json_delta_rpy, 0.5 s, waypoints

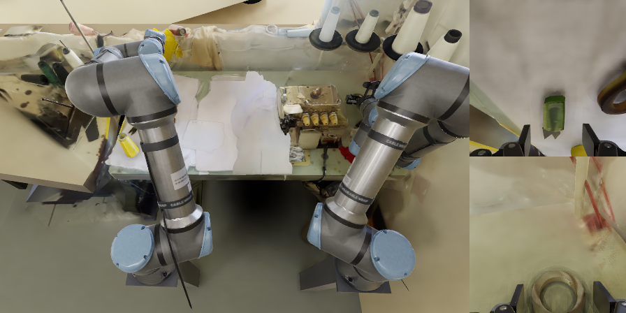R 679 -454 25, 80 -14 -58, -17 -98 0, 71. L 563 470 46, -57 29 -77, -46 -89 1, 54. Camera -123 50 939, 48 3 -88, 3 -100 -2

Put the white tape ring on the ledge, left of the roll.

{"right": {"position": {"x": 5.4, "y": -0.8, "z": -7.8}, "rotation": {"roll": 0.0, "pitch": -0.5, "yaw": 0.0}, "grip": 0.34}, "left": {"position": {"x": -0.1, "y": 0.0, "z": -0.1}, "rotation": {"roll": 0.0, "pitch": -0.1, "yaw": 0.0}, "grip": 0.61}}
